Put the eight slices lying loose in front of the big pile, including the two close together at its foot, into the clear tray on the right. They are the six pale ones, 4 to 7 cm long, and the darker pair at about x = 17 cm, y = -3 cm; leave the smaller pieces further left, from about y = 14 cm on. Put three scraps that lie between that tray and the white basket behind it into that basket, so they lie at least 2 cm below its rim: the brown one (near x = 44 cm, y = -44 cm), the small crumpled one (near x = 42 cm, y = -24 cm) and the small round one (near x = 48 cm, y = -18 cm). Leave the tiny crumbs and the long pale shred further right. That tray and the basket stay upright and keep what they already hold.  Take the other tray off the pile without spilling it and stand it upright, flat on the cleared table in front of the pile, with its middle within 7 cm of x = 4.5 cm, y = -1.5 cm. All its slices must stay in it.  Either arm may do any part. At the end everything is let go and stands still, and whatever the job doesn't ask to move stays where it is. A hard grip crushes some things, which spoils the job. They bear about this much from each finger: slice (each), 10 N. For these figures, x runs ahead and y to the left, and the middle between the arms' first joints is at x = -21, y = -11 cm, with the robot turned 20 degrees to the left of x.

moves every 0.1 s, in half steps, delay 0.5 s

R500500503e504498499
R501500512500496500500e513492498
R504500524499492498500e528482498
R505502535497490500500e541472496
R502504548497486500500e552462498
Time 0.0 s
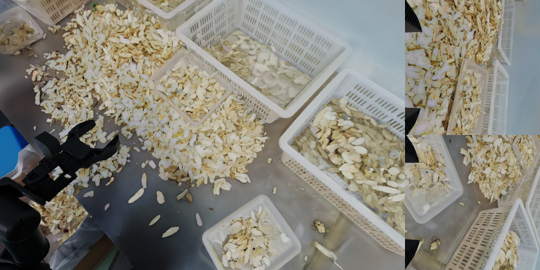C567 R559653215502558581600497500094e509658119 L426658327549529582586498449095e370686220

R500506556497484500500e560454499
R497508566495484503500e569444505
R495512572495484506500e578436514
R492516579495486506500e577432522
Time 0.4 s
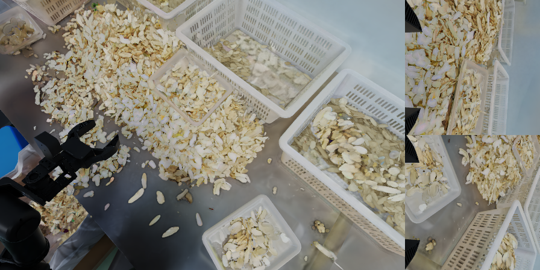C567 R559653219500558581600496503094e512655119 L426658327549529582586498449095e370686220

R489522581494490509500e578428531
R484528585491492511500e577424544
R485538586489496512500e575420555
R487546585488502514500e570422565
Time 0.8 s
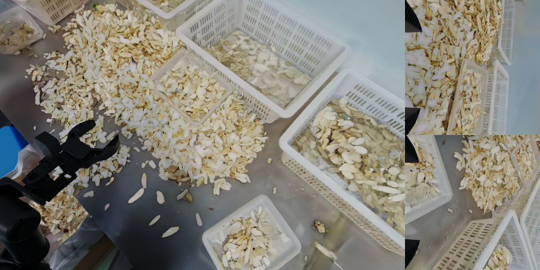C567 R559653234489559580599497516094e527643121 L426658327549529582586498449095e370686220

R490556580482508513500e564424577
R495564577479512512500e557428587
R501572570477516509500e547434594
R508580560475522506500e537442598
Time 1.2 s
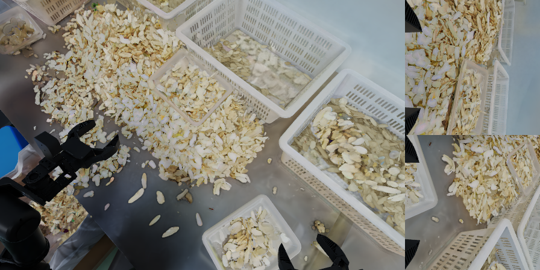C567 R556657250481561577598504521094e541630128 L426658327549529582586498449095e370686220

R511582554474524501500e527452601
R517584545474524498500e518458602
R521580534474526494500e509464599
R527574525474526491500e502472594
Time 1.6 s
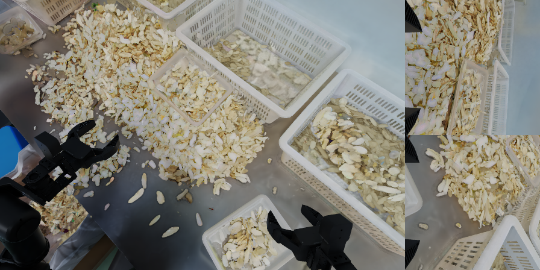C567 R554667268480568571598515513094e554615144 L426658327549529582586498449095e370686220

R523570518476522490500e498480587
R524564510478522489500e494486578
R522552507480518489500e491490567
R518540502484514492500e491494553
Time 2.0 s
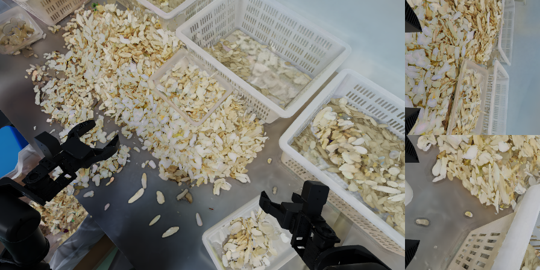C567 R556683279492579560598516492094e559605165 L426658327549529582586498449095e370686220

R514528500490512492500e492496537
R509518499494506495500e495498521
R503510498e497500510
R502504499
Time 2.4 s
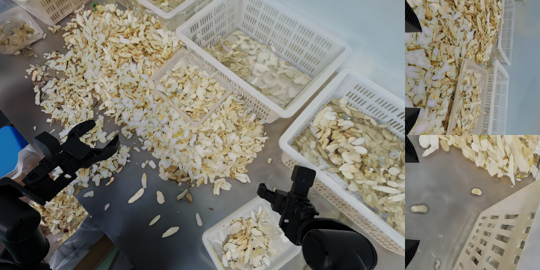C567 R561696283507588547596506474094e559600181 L426658327549529582586498449095e370686220

hold
hold
hold
R500504497500514500460
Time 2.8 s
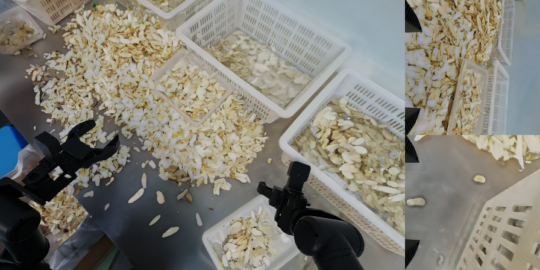C567 R563700283514590541595500468094e558599189 L426658327549529582586498449095e370686220

R500506497500526500460
R493506497500514503460
R494504499501514502460
R497502500500524500467
R494504499500516500477
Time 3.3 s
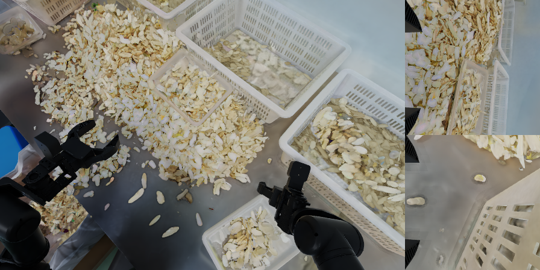C567 R564700283515590540594500465092e558600189 L426658327549529582586498449095e370686220

R494502502500516500488
R496504498500524500500
R493504500501514502500
R493504500
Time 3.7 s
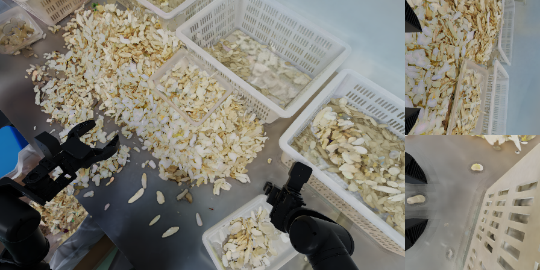C567 R564701282521591537587500451042e558601189 L426658327549529582586498449095e370686220

R498502504
R498504504
R500504503
R498506501
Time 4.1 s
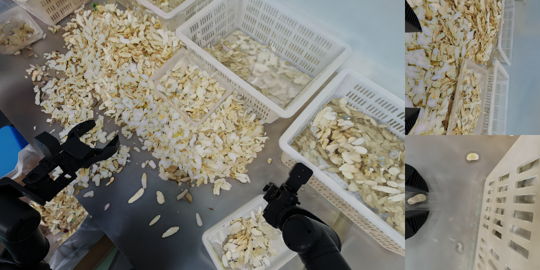C567 R564702282526591533579499439025e558602190 L426658327549529582586498449095e370686220

R500500500
R500500500
hold
hold
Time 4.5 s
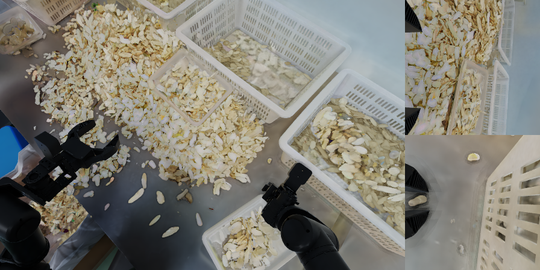C567 R564703282526591534579500439025e558602190 L426658327549529582586498449095e370686220

hold
R500500500500500500495
R500500500500500500495
R500500500500500500493
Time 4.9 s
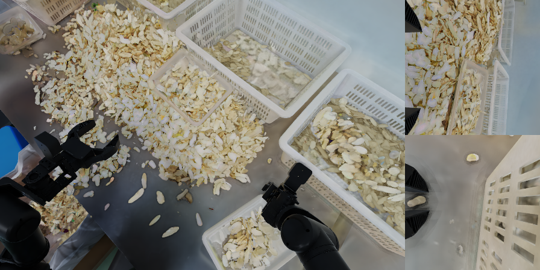C567 R564703282526591534579500439025e558602190 L426658327549529582586498449095e370686220

R500500500500500500493
R499502498500500500493
R500502497500500500493
R500502497500500500493
R500502497500500500495
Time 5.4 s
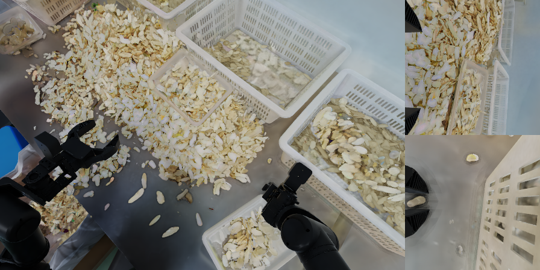C567 R564703283526590534579500439021e558602191 L426658327549529582586498449095e370686220

hold
hold
hold
R495480493500500500506
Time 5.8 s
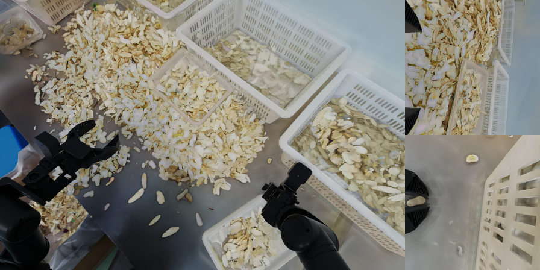C567 R564703283526590534579501439014e558602190 L426658327549529582586498449095e370686220

R491460487
R492464499
R496482508
R497494507
R499494506
R499494506
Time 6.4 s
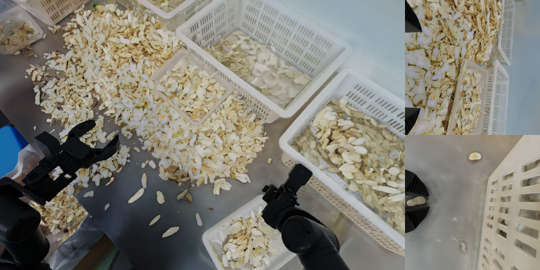C567 R563701281526591533579500439013e558602189 L426658327549529582586498449095e370686220

R499494506
R498494504
R498496504
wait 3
R502458499507500493500
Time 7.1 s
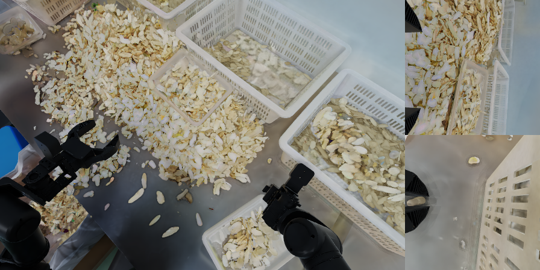C567 R563698281526591534579500439013e558601187 L426658327549529582586498449095e370686220

R503416498515500487500
R503396498521500485500
R503398493521500485500
R501400492520500486500
R503398493520500486500
R508398497521498485500
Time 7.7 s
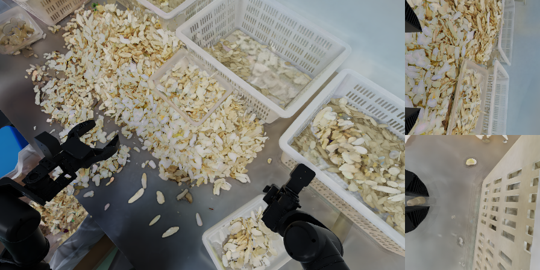C567 R563693280529588536579499439013e559600184 L426658327549529582586498449095e370686220

R513400501521498485500
R523406516518500485500
R532410529520500483500
R545418539520500483500
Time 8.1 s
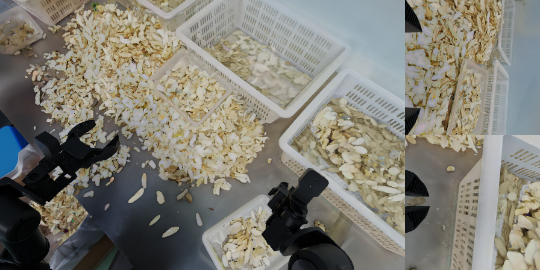C567 R564672279539579548578500438013e559600170 L426658327549529582586498449095e370686220

R552426546520500486500
R533458530511502492500
R513488508
hold
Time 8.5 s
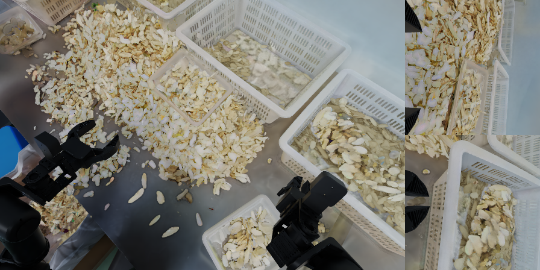C567 R568652281546566559579500439013e559601163 L426658327549529582586498449095e370686220

hold
hold
hold
R508508501497502500500e500498507
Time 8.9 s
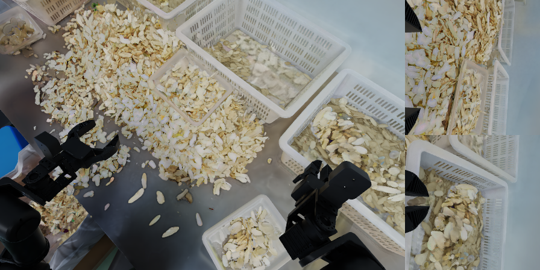C567 R575640288551556566579500438013e559599165 L426658327549529582586498449095e370686220

R525518512492508503500e501490526
R543530523489514508500e500482552
R554542535488520511500e498482570
R554550542488522511500e494488585
R544554545486522512500e490494590
R531552544489522512500e487502585
R519542538492518510500e487508568
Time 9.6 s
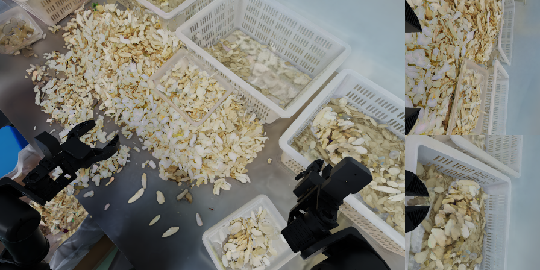C567 R579643289553559561576499435012e559598169 L426658327549529582586498449095e370686220

R509530523497510507500e490508541
R504512509e498504514
hold
hold
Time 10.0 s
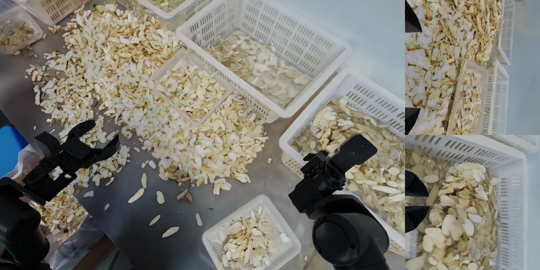C567 R588653298555569547566499425012e558595184 L426658327549529582586498449095e370686220

hold
hold
R502512503
R506522505
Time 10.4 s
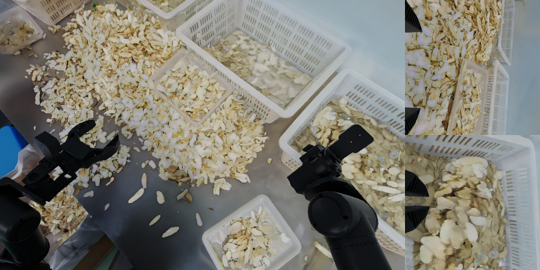C567 R590658302556572542561500420012e556597193 L426658327549529582586498449095e370686220

R505518504
R503508500497500500514
R500502500499500498513
R482468481500500500509
R462436463
R444416466
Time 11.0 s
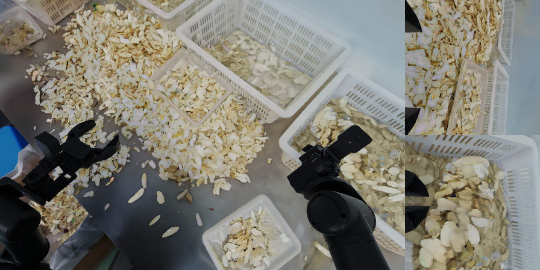C567 R590660303555572543561501420012e556597193 L426658327549529582586498449095e370686220

R433420467
R428428467
R428428467
R427428466
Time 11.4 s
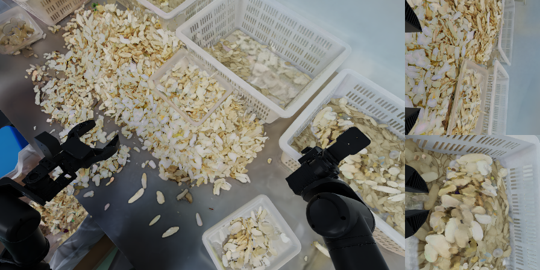C567 R589658299556572541560499420024e556597191 L426658327549529582586498449095e370686220

R428428467
R457456484
R486482498
hold
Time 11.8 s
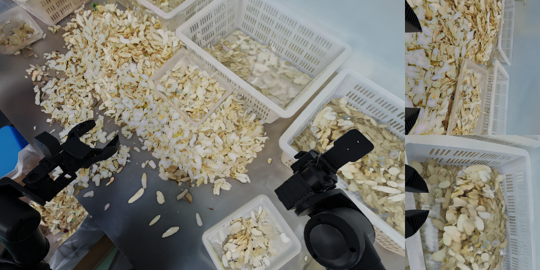C567 R576643292555573541560499420024e557593183 L426658327549529582586498449095e370686220

hold
hold
hold
hold
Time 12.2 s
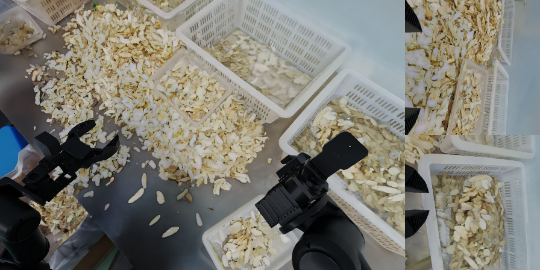C567 R565633287555572542561500421024e557591180 L426658327549529582586498449095e370686220

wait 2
R495508503e500500503
R485532518500496503500e498498514
R471564535499492508500e495494531
R462596544498492511500e491492546
R458622549496492512500e487492558
R461640545497492510500e482494569
R469648539499492506500e477496572
R482652530500490503500e472498576
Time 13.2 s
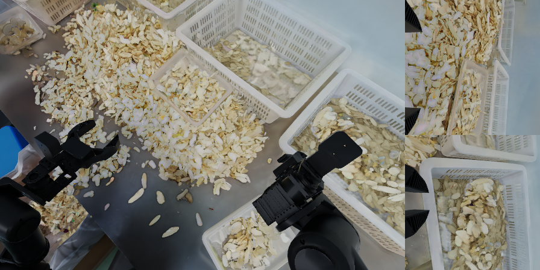C567 R563636289553573544562502422024e557590182 L426658327549529582586498449095e370686220

R499644520503488498500e468498576
R514628510506488491500e464500574
R527608503505484487500e462502571
R534586500507480483500e460504565
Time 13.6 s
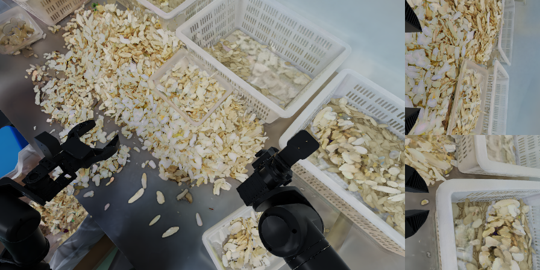C567 R554660300543576548567508426024e554589194 L426658327549529582586498449095e370686220

R540560501511478480500e460506558
R536540499508474480500e462506551
R532522500506476481500e464504543
R524508503507478483500e471504535
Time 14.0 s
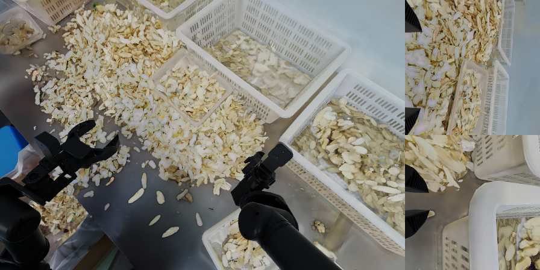C567 R552686306540573556574511434024e547588209 L426658327549529582586498449095e370686220

R516504501505482487500e477506526
R510504500501488492500e486504515
R504502499e495502506
hold
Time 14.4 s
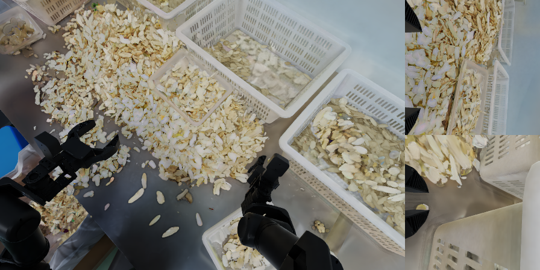C567 R559696308537561570587505450024e539589220 L426658327549529582586498449095e370686220

hold
hold
hold
R500510503500492500500
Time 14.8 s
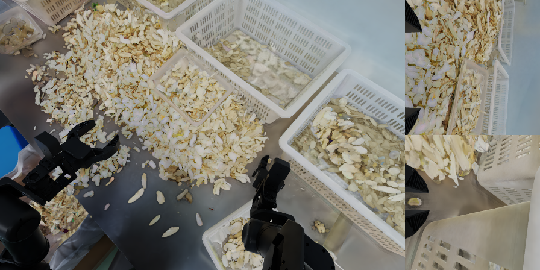C567 R561696308534557574591500458024e535589224 L426658327549529582586498449095e370686220

R502518506500486500500
R507522503499486498500
R507516503499488498500
R506514501
R506514501
R501516502
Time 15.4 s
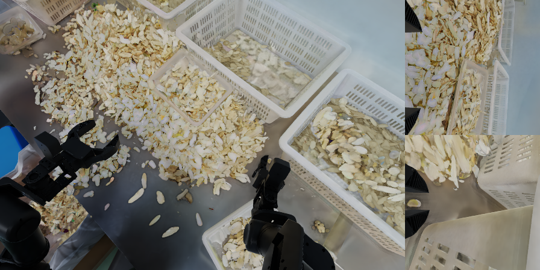C567 R561697309531557576593500462024e535590225 L426658327549529582586498449095e370686220

R501510504
R498504504501500502495
R498502501501502502495
R498502501500502500493
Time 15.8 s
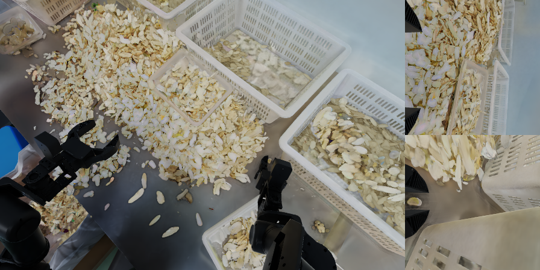C567 R562701310526557578595499468024e536593225 L426658327549529582586498449095e370686220

R500502500500500500493
R499502498498500501493e507502493
R500502500498500501493
R502502499500500500494
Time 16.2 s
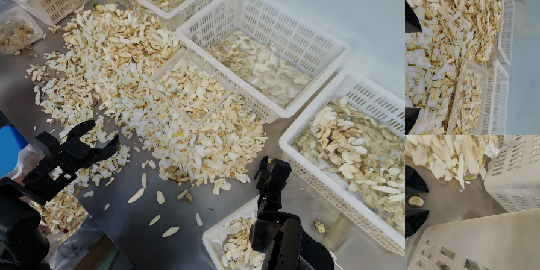C567 R562702310526557578595500469022e536594225 L426658327549529582586498449095e370686220

hold
hold
hold
hold
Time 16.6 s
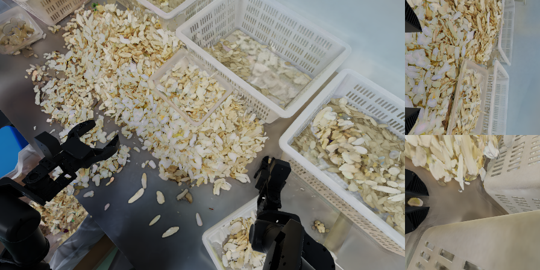C567 R562702311526557578595500468014e537595225 L426658327549529582586498449095e370686220

R498482494
R496462488
R498464494
R500480503
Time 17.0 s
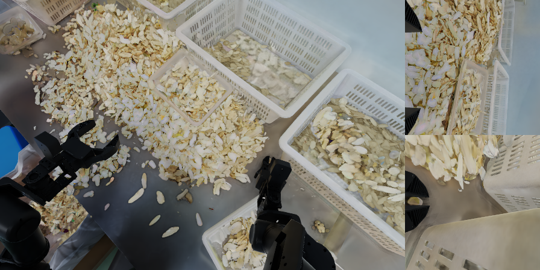C567 R562702311526557578595500468011e537594224 L426658327549529582586498449095e370686220

R501492504
R502492506
R502492506
R501492504
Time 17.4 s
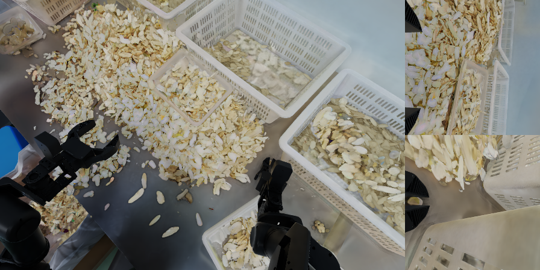C567 R561699309526558577595500468011e537591223 L426658327549529582586498449095e370686220

R501494504
hold
hold
hold
R498458487
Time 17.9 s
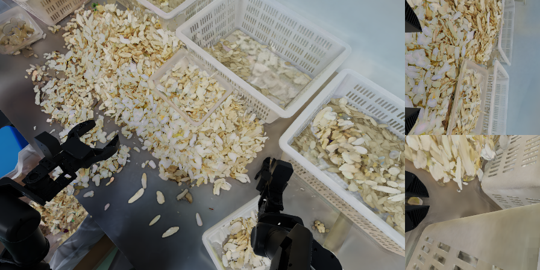C567 R561697309526558578595500468011e537590223 L426658327549529582586498449095e370686220

R497416475
R497398461
R494406446
R492412437494506502500
R495410437491510504500
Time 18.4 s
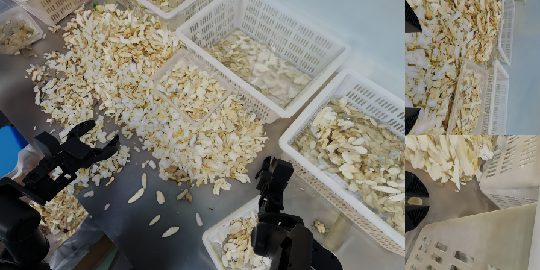C567 R561696308526557578595500469011e537588222 L426658327549529582586498449095e370686220

R496402446489510505500
R499400450489510505500
R512396475491510504500
R525398494490512502500
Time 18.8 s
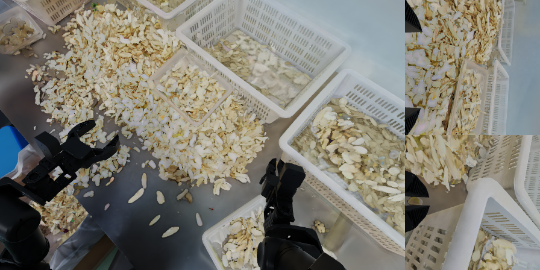C567 R560677300526558577595500468011e535570211 L426658327549529582586498449095e370686220

R543402531490512502500
R551408555491510504500e493496500
R535444539496504501500e508506501
R513480518
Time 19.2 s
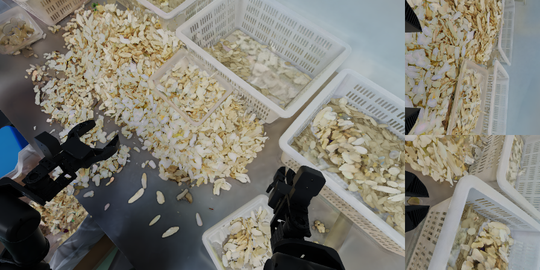C567 R560659289529566569592501461011e528553197 L426658327549529582586498449095e370686220

R497506500
R497504500
hold
hold
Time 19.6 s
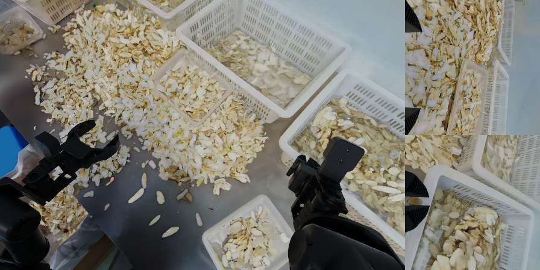C567 R568641293532572561589500454011e521546192 L426658327549529582586498449095e370686220

hold
R508510511500502500500e508508511
R528532536500504500500e526530538
R551560559500508500500e545558564
R566580566500512500500e553578575
R565582554501512502500e546580565
R545560532501508502500e532558541
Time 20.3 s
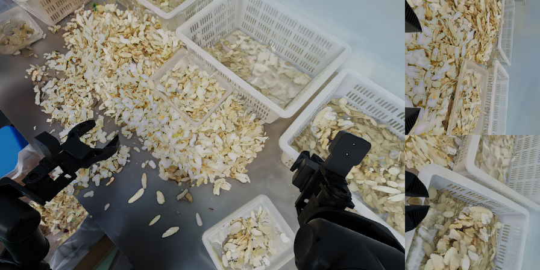C567 R569641295532572561589500454011e523548193 L426658327549529582586498449095e370686220

R521526512e514526517
R505502504
hold
hold
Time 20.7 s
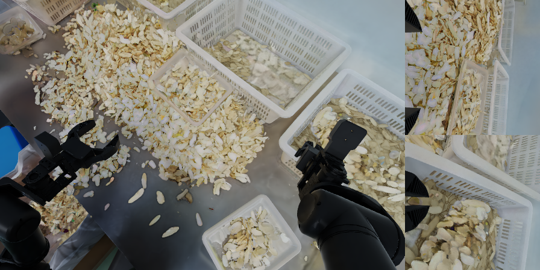C567 R581655307536572559585500448011e530559204 L426658327549529582586498449095e370686220

hold
R505510504
R505522507
R502520503
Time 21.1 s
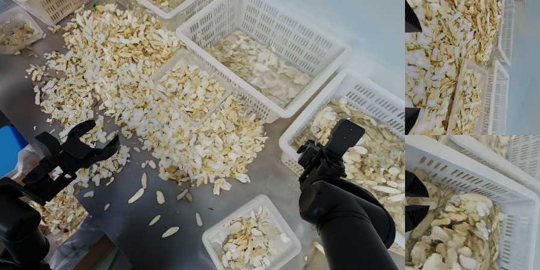C567 R583658309537572559584500446011e533564208 L426658327549529582586498449095e370686220

R501508502500500500511
R501500502500500500511e515510490
R482470481500500500508e512484462
R465438461
R457418449
R462426436
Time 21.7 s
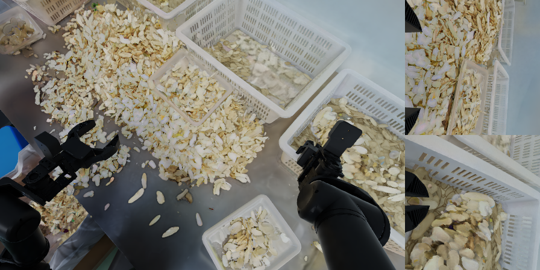C567 R584661309537572559584500446012e534565208 L426658327549529582586498449095e370686220

R461434430
R461434430
R463434430500500500536e487468404
R465434429500500500536e485476403
